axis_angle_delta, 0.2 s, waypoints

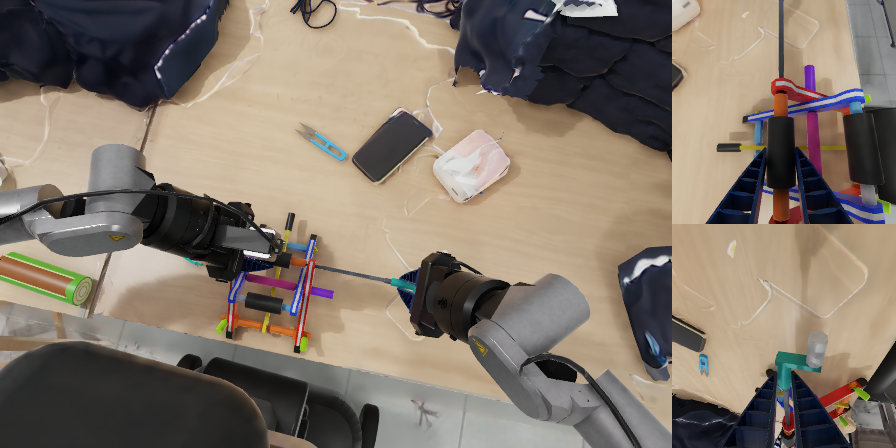R 291 -207 127, 17 38 -91, -98 -4 -20, 13. L 281 22 117, 4 -60 -80, -100 -6 0, 27. Camera 189 -120 911, 21 6 -98, 26 -97 0

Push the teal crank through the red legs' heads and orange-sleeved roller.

right position: 0.0 0.5 0.0; rotation: 0.17 -0.96 0.23 0.1; gripper: 0.0
left rotation: -0.39 0.81 0.43 0.1; gripper: 0.0
